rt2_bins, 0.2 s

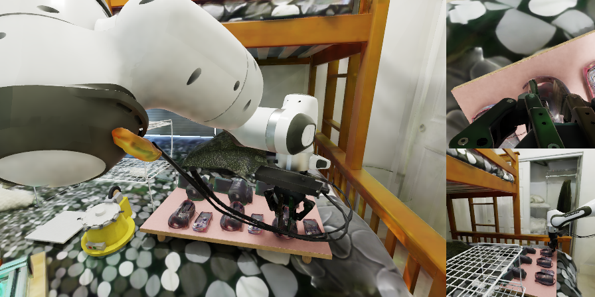R 660 -154 126, -8 0 -100, -29 96 2, 22. Camera 217 -471 509, 57 77 -30, 80 -60 -2

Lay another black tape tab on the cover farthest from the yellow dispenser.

0 128 128 128 128 128 128 190
